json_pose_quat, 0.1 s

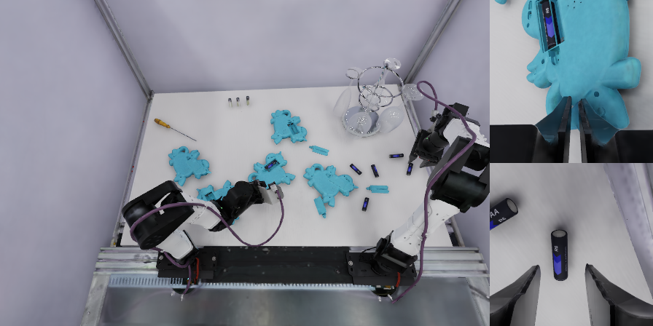R 350 -488 48, 24 -11 -97, -43 -90 -1, 36. L 263 78 45, 72 -54 -44, -67 -37 -65, 7. Camera -152 50 934, 48 8 -87, 4 -100 -6
{"right": {"position": [0.350, -0.488, 0.048], "rotation": [0.026, 0.967, -0.220, 0.129], "gripper": 0.036}, "left": {"position": [0.263, 0.078, 0.045], "rotation": [0.042, -0.635, 0.561, -0.529], "gripper": 0.007}}

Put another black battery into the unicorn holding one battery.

{"right": {"position": [0.357, -0.488, 0.033], "rotation": [0.026, 0.967, -0.217, 0.129]}, "left": {"position": [0.251, 0.090, 0.021], "rotation": [0.046, -0.654, 0.585, -0.478]}}
